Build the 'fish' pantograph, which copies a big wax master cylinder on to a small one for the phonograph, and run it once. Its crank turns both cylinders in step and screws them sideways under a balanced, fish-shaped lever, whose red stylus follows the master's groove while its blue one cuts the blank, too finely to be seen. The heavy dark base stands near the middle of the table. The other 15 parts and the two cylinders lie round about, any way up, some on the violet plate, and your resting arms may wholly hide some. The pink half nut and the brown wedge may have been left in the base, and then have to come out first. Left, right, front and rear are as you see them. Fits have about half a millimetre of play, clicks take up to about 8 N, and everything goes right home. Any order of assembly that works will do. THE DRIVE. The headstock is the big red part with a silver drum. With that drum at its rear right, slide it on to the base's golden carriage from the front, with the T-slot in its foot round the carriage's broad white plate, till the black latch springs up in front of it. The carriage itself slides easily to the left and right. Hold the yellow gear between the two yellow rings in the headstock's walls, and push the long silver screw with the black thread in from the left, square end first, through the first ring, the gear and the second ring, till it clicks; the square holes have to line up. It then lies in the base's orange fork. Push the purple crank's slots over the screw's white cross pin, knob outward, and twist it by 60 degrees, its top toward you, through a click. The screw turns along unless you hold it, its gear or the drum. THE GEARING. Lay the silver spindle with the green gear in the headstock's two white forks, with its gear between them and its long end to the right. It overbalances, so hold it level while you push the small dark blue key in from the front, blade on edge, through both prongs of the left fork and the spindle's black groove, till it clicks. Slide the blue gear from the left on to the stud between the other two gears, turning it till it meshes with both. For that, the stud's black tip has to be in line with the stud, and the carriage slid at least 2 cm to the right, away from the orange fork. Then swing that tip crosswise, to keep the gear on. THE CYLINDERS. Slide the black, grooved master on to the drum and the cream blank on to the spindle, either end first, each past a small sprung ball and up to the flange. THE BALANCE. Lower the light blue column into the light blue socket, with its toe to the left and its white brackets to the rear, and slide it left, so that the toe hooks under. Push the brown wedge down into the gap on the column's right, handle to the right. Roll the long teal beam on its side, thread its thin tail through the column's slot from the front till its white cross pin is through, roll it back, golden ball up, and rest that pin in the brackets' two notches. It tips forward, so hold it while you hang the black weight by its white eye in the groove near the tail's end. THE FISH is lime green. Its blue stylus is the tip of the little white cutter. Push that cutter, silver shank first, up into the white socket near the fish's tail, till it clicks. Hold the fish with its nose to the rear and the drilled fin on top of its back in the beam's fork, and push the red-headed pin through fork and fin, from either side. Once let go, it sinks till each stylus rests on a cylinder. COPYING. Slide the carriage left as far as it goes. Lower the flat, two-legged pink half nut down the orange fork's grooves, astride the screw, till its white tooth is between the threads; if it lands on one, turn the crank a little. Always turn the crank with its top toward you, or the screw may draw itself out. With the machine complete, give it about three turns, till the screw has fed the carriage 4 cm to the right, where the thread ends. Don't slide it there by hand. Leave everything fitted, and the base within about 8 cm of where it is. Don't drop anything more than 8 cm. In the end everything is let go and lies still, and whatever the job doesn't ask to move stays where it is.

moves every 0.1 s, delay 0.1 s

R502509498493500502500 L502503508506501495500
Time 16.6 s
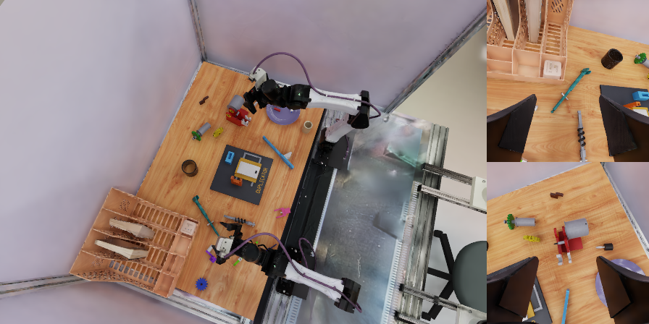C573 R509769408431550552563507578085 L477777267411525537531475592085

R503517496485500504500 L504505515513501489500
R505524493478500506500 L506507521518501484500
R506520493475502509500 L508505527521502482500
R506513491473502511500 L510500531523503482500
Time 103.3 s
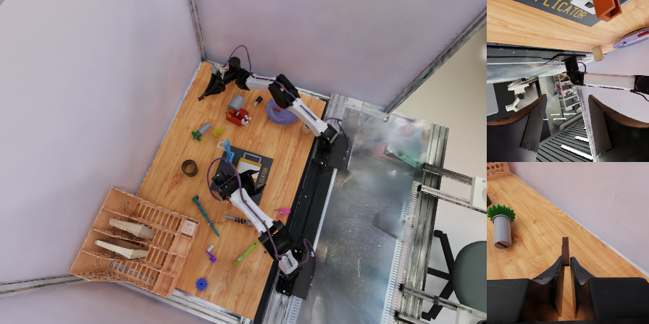C573 R453820441417499444444501583010 L520799325550576542457480588055

L511499479492491473500
L512499479492491473500
L510500479491490474500
L510498482492491476500
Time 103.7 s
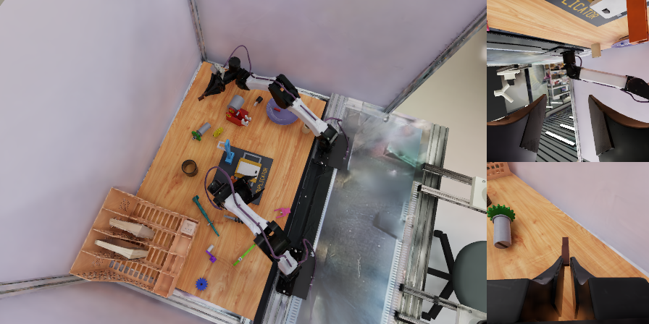C573 R453820441417499444444501583010 L518800321557570543449489585055

L511497484493492476500
L512496486493493478500
L511496486493492478500
L511496486493492478500
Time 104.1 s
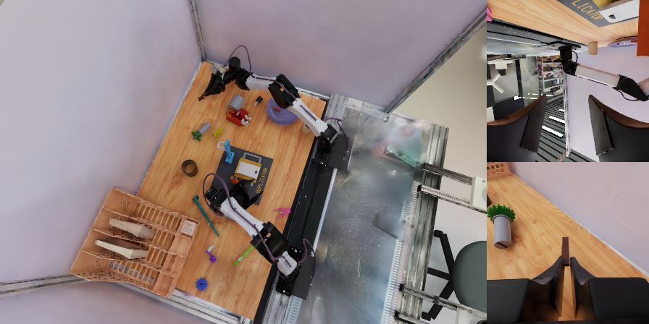C573 R453820441417499444444501583010 L517800318560566545443496582055

L511495487494492478500
L512495490495494480500
L513495493495496482500
L514495494495497484500
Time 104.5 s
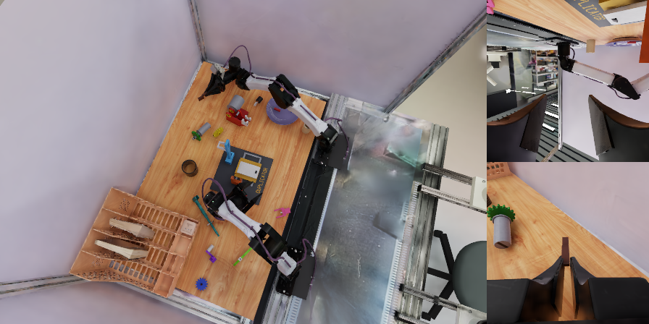C573 R453820441417499444444501583010 L516800315562563547439502579055

L514495494495497485500
L514495495496497486500
L512495495496498487500
L509495496497498490500
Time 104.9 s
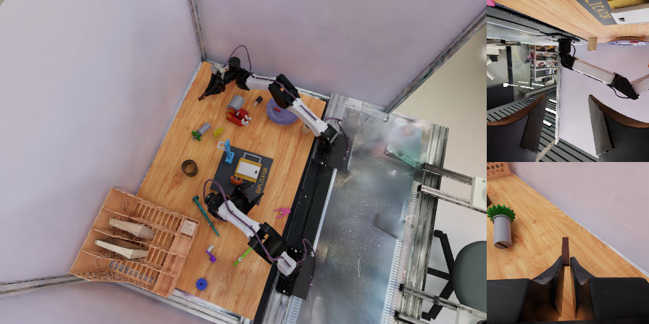C573 R453820441417499444444501583010 L518800315566559547438507578055

L505496498498499494500
L503498498499499497500
hold
hold
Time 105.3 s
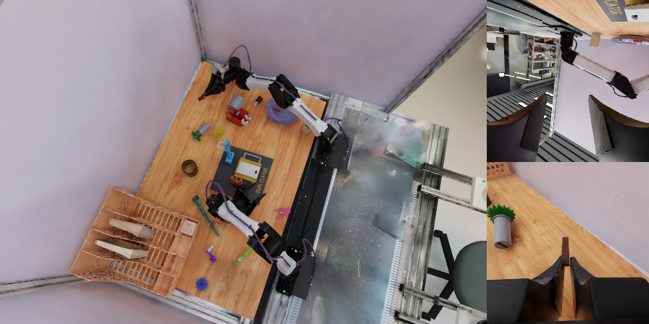C573 R453820441417499444444501583010 L520799314569555546438513577055

hold
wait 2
R495476495503501502491
R491454490506502504491
R490433483509502506491
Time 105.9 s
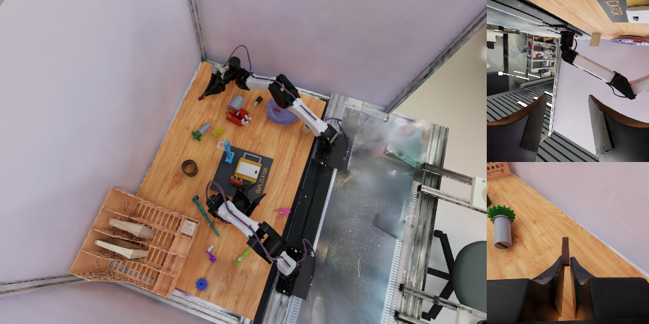C573 R453818441417499444444500583010 L520799314569555546438514577055

R489421481511504508491
R490423475511504508491
R491434473510505506491
R495447474508506504491
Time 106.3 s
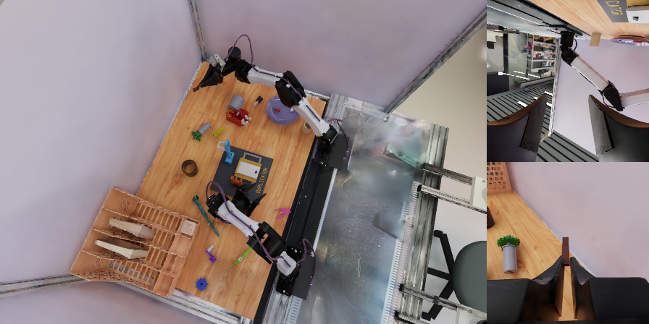C573 R452790436417497445446483583010 L520799314569555546438514577055

R498453476507507503491
R503453476508507503491
R505449475508507503491
R509448473509507504491
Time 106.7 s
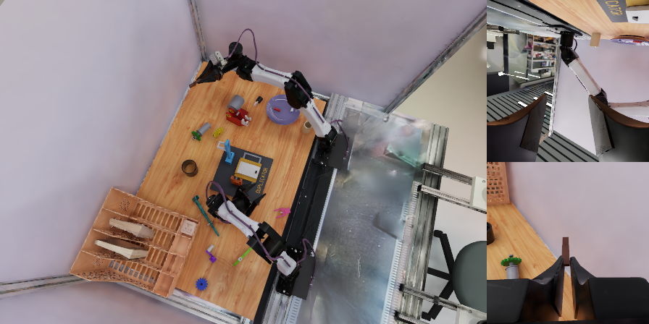C573 R453769427415496447451471582010 L520799314569555547438514577055

R512448471509507504491
R515456465509506503491
R515463460509505501491
R510481458507504498491
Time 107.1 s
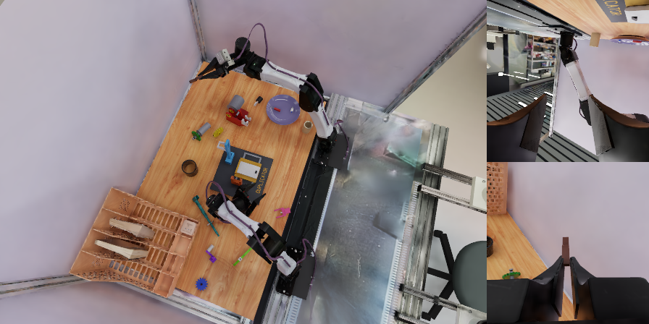C573 R459747417414494450457457579010 L520799314569555547437513577055

R504496458505502495491
R500510460503501493491
R495521476500502491491
R495525476500501490491
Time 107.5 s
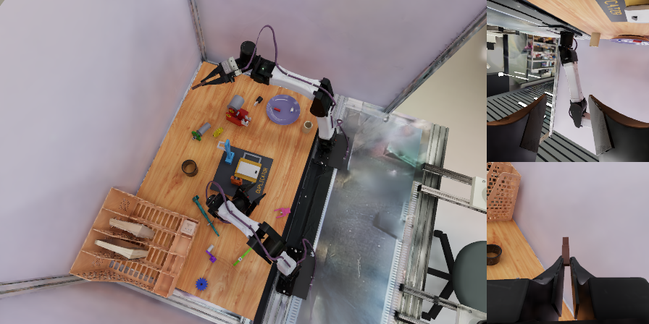C573 R463737401415495448457450575010 L520799314569555547437513577055

R498523472501501491491
R501520463502499491491
R501516466502499493491
R504512466503498494491
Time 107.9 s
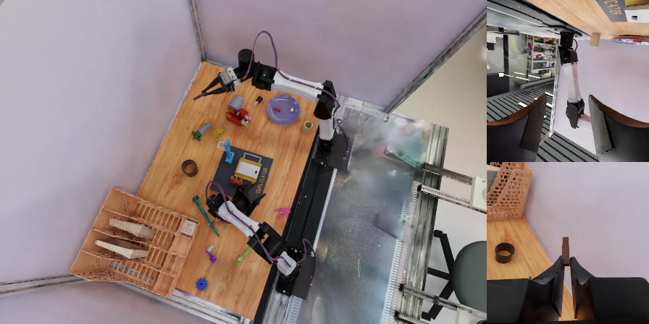C573 R464739391416501446452451573010 L520799314569555547438513577055

R506516469503499493491
R508520464504498491491
R505520470503498492491
R507520468504497492491
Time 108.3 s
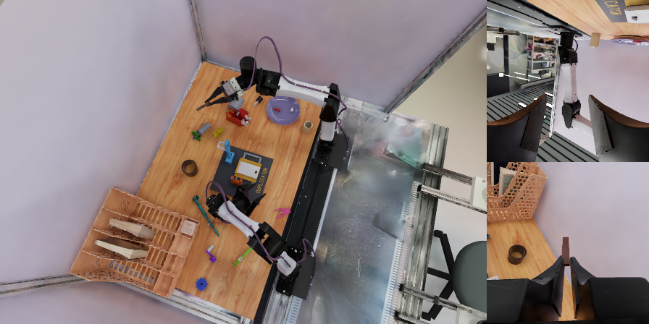C573 R468738380418505443448450569010 L520799314569556547438513577055

R510522469504497492491
R513524464505497491491
R510521470504497492491
R512520470505497493491
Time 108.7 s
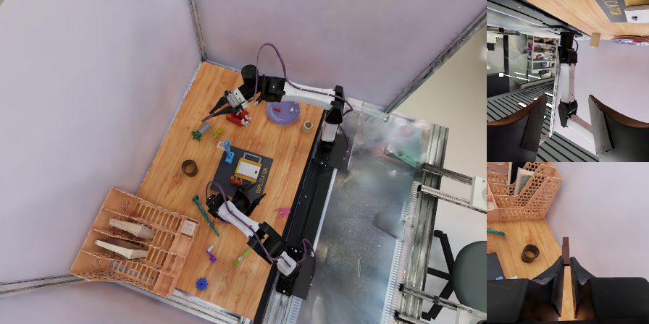C573 R473740369421511439443449565010 L520799314569556547438513577055

R514521472506497492491
R518525467507496491491
R513523471506497492491
R516524472507496492491
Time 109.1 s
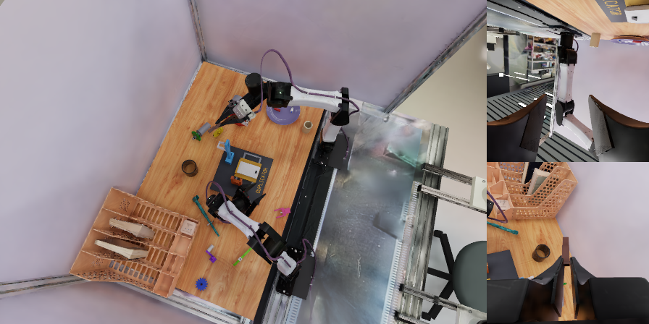C573 R480740359425517436438448559010 L520799314569556547438513577055

R518525474507496492491
R522528471508495491491
R517525475507496492491
R520524476508495493491
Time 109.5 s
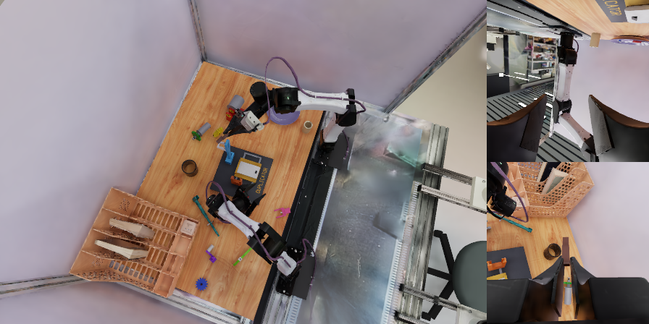C573 R488742351429523433434447553010 L520799314569556547438513577055

R522526478508495493491
R527529474510494492491
R521526478508495492491
R523525479509494493491
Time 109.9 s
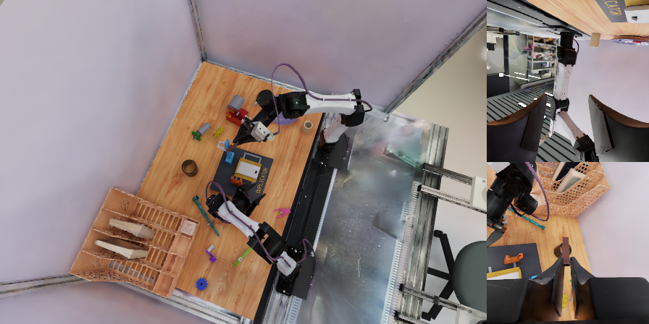C573 R497744343434530431429445545010 L520799314569556547438513577055

R525528482509494493491
R531532479511493492491
R524527481509494493491
R525525484510493494491
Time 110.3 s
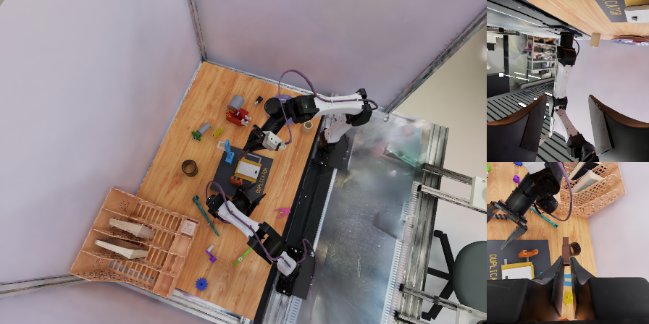C573 R507747337440536429425444535010 L520799314569556547438513577055

R526528486511493493491
R533533484513492492491
R526529486511493493491
R528528489511493493491
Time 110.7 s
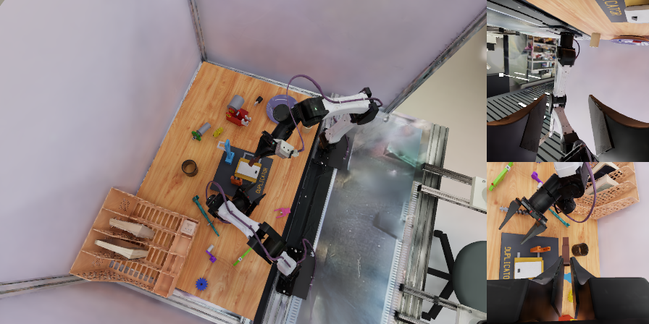C573 R517750332446543428422443525010 L520799314569556547438513577055

R529529492512492494491
R536533490514490493491
R529530491512492493491
R529531494513491494491
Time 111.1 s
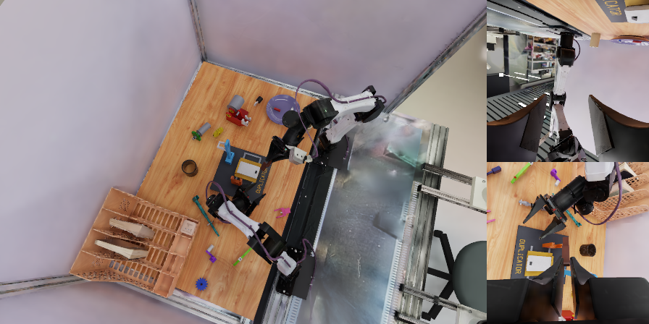C573 R528753330453550427419442513010 L520799314569556547438513577055

R528535497515490495491
R530539496516489494491
R525546493520488496491
R517551490523487498491
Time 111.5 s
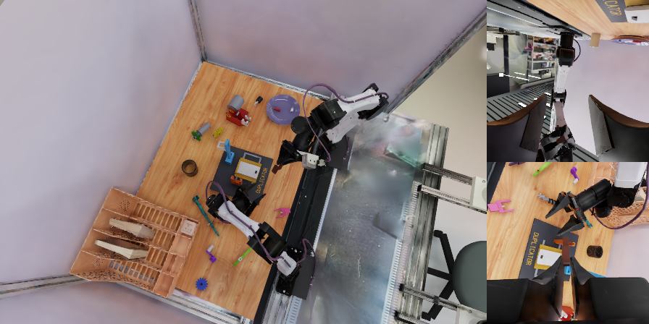C573 R539758328460558428418442499010 L520799314569556547438513577055

R507546492519490498491
R493548491519493500491
R482549489519494502491
R477553484520494503491
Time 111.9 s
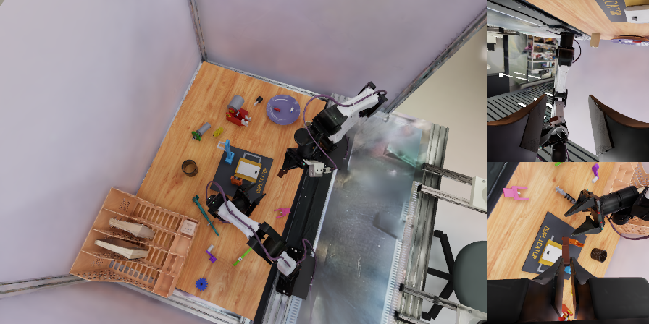C573 R543768327467568434420443481010 L520799314569556547438513577055

R476551481518493504491
R477543484515494505491
R479535486513495505491
R482529487511495505491
